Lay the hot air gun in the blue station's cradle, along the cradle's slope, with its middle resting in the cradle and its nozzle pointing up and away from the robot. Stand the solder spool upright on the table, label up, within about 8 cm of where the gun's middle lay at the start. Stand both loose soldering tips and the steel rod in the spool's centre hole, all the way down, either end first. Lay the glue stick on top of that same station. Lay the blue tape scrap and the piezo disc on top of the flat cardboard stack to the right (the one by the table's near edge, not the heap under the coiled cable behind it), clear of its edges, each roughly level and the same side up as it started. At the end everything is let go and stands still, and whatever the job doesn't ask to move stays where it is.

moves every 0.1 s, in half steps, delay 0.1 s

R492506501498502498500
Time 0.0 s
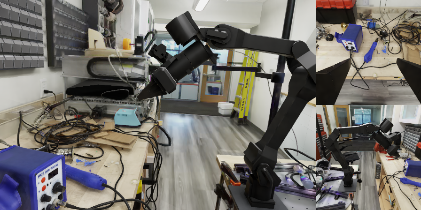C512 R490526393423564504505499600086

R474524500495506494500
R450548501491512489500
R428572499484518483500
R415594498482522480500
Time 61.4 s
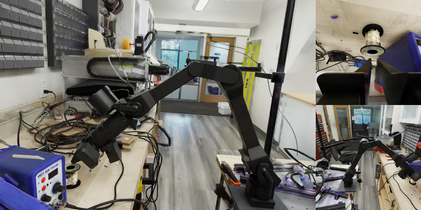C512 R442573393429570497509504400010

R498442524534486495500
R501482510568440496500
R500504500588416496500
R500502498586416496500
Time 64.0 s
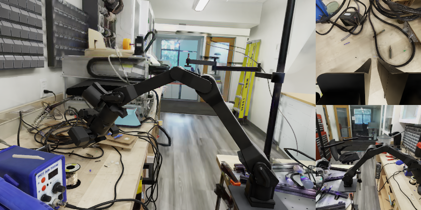C512 R441585435449582526550504586010

R506522542509500491500
R501504506
hold
hold
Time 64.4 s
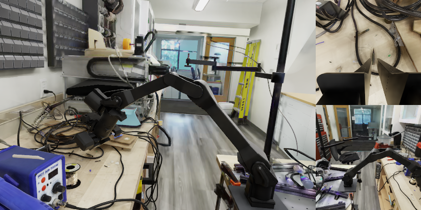C512 R442588439452583530550498587010

hold
hold
R499504508
R495510512500504500500
R495516512500506500500
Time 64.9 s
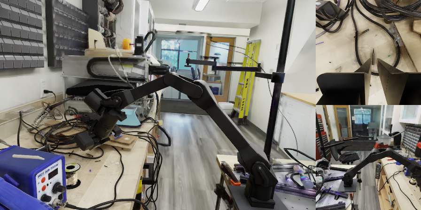C512 R442589441452583530551498586010

R495518509500508500500
R496514504
R496512500
R498510500
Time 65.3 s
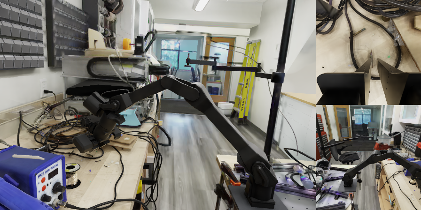C512 R441592442453583532554498584010

R500510498
R498506496
R495504494
R496500496
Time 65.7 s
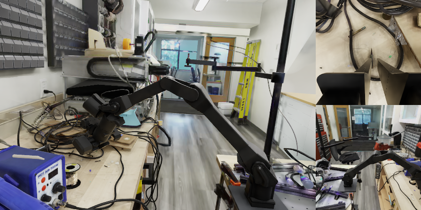C512 R441593441453583532554498584010

R497500494
R498512496
R498522498
R502518500500500500489
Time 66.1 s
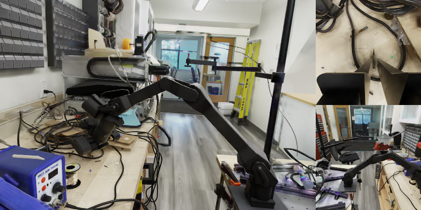C512 R440595441453582532554498584010

R502508500500500500489
R500504498
R502506498
hold
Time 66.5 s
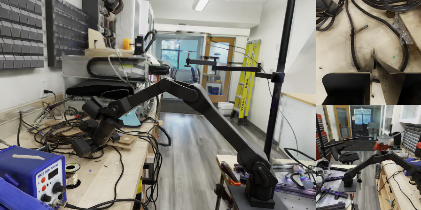C512 R440595440452582532554498584004

R502474500
R500446500
R499416484501488506496
R497398468503476516496
R500438476478518524496
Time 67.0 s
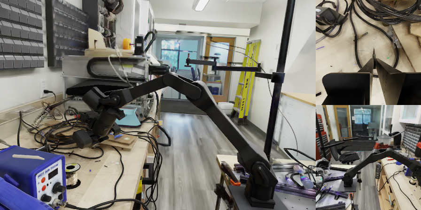C512 R441582438448580529548500588004

R499480490449566531496
R500498500433594534496
R500498500431594534496
R498498500433590534496
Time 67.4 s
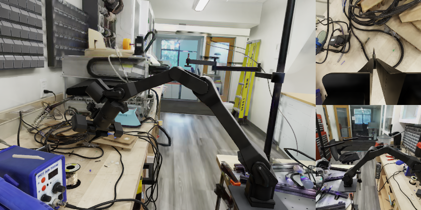C512 R441579437446580528581539544004

R498496500433590534496
R498498498433592534496
R498498498431592534496
R500500498431592534496
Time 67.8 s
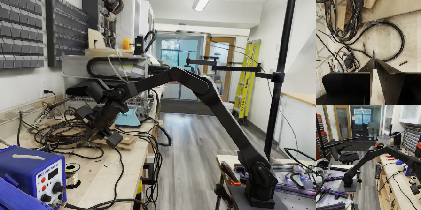C512 R440579436446580528572560466004

R498496498433592534496
R498496500433592534496
R498494500431592534496
R500498500458556520496
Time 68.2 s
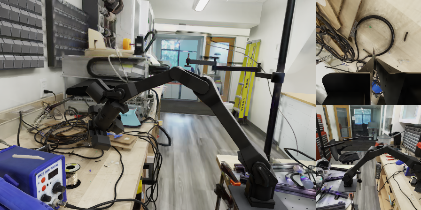C512 R440579436446580527517542411004

R498498500487518507496
hold
hold
hold
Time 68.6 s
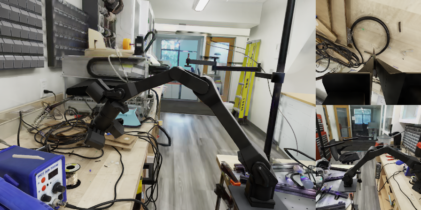C512 R440579436446580527508537407004

hold
R497496488498500504496
R490490459491500513496
R487484419482500524496
R488476387473498533496
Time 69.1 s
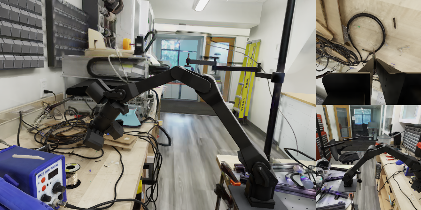C512 R439578431442578525505534406004

R496474370467498535496
R508474365463496534496
R519476376465494529496
R523480398470492523496
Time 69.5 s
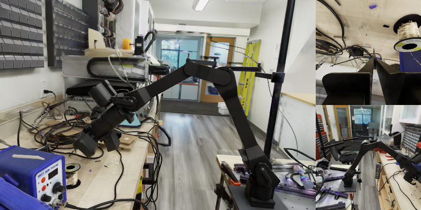C512 R439572403424564505501509400004

R518488438481496512496
R508494473492498505496
R502496496
hold
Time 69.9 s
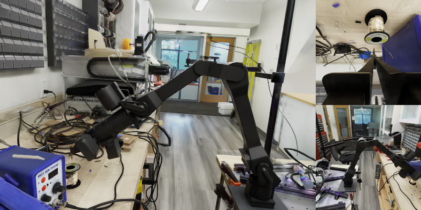C512 R441570395420560499502501400004

hold
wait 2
R500508500498496502496
R500516498496494504496
R500516500497492506496
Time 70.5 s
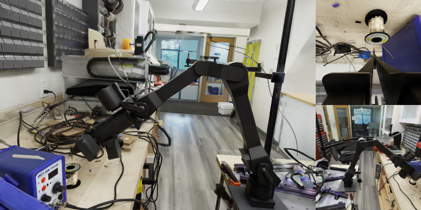C512 R441571395419559498503500400004

R500516500498492504496
R500520498
R500520502
R500524500
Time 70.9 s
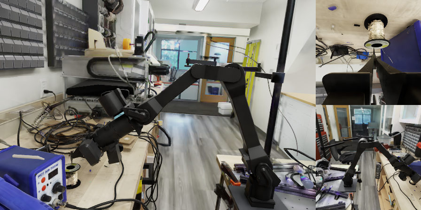C512 R441575395418557493507499400004

R500524500
R500522500
R500522500
R500514500500500500514
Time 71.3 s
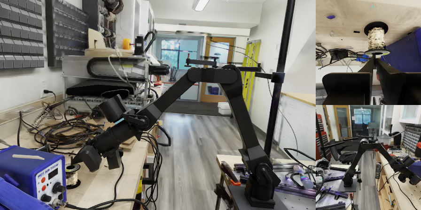C512 R442580395418557493507499400004

R500504500500500502507
R500500500500500502506
R500498500500500500494
R498498500500500500506
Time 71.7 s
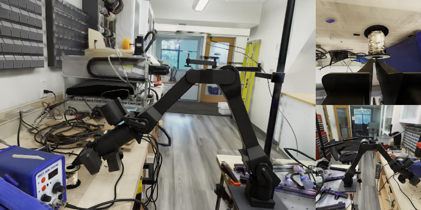C512 R442580395418557493507499400012

hold
hold
hold
hold
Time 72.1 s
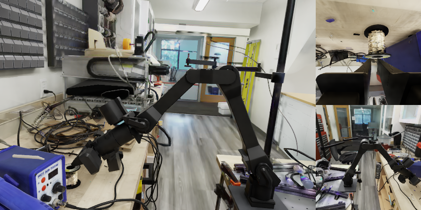C512 R441580395418557493507499400011

hold
R500482502
R502462500
R495432516502508498489
R487416531506518495489
R490442523544488498500
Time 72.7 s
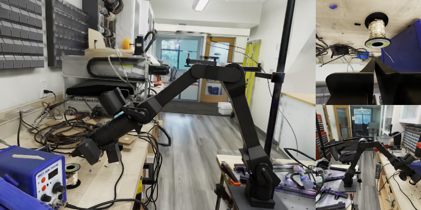C512 R441571396418558496505500400000

R497478508580452501500
R502504500600432499500
R500502500600434499500
R500502500598436499500
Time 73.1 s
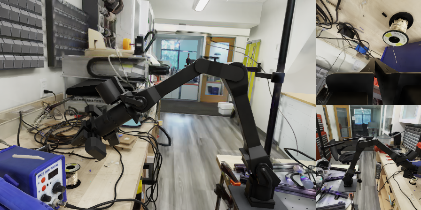C512 R440567399419558501538555426000

R500500498598434499500
R500500498600434499500
R500500500600434499500
R500502500600434499500
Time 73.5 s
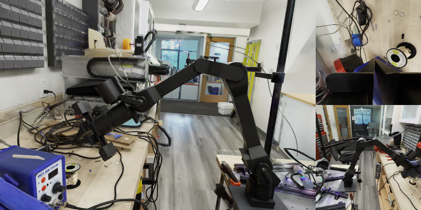C512 R440567399419558501558581500000

R500498500600434499500
R500500500600434499500
R500500498600434499500
R500498500558460501500
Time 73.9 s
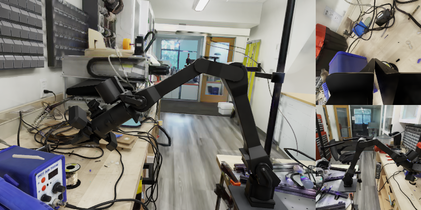C512 R440567399418558501544560567000

R500500500520486500500
hold
hold
R495502509504502500500
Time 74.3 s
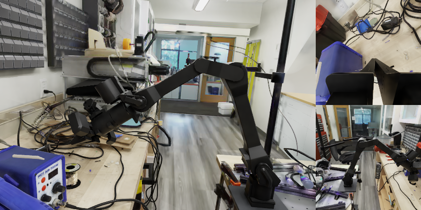C512 R440567400418558501535548581000

R477512536512504497500
R458524566522506494500
R447540599533508489500
R446550617539510484500
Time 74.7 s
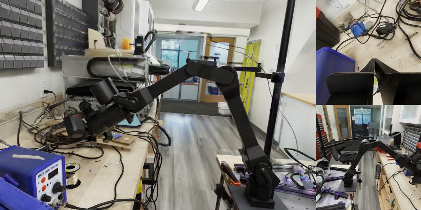C512 R433572411421560511539536585000

R451556629541510482500
R461560628538508480500
R474560615532506479500
R484550590526504482500
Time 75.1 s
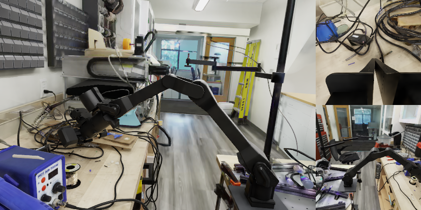C512 R426584436430565531546507589000

R493534555517502488500
R498512522508502495500
R500502504
hold
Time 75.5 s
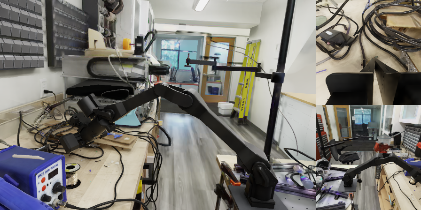C512 R425588443434566537547498588000

hold
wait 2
R490506505
R479506510
R475506512
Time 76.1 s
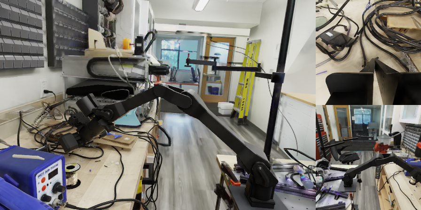C512 R423589444434566537547498588000

R477508512500498500500
R477510512
R483508508
R486508505
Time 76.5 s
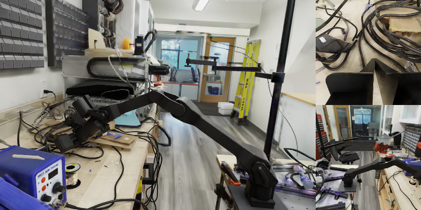C512 R419590446434566537547498588000

R486508505
R490512503
R496516502
R500518502
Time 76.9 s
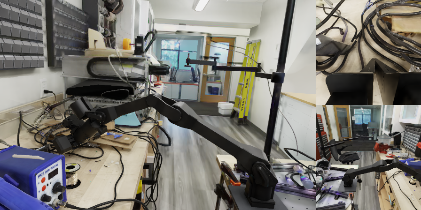C512 R417592447434566537547498588000

R500518498
R510512499498498496500
R520504500495498492500
R526504502493500489500
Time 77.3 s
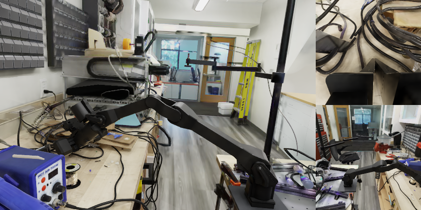C512 R418595447435567536547498588000

R526504500493500489500
R524504500495500488500
R524502502495500488500
R526504502495500490500
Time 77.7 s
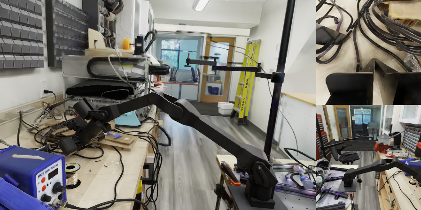C512 R423595447440573533547498588000

R526504500495500492500
R526504500497500494500
R526502500
R524502498
